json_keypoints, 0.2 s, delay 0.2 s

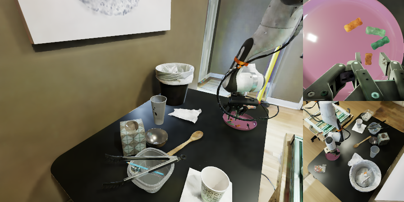R 364 -321 25, -1 1 -100, 90 43 0, 36. Camera 224 581 567, 60 -65 -47, -75 -66 -3
{"arm": {"points": [365.1, -322.6, 144.5, 339.0, -333.4, 24.6, 389.3, -309.6, 24.5]}}

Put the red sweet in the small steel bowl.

{"arm": {"points": [366.8, -326.2, 136.6, 353.8, -332.0, 16.6, 379.3, -319.9, 16.6]}}
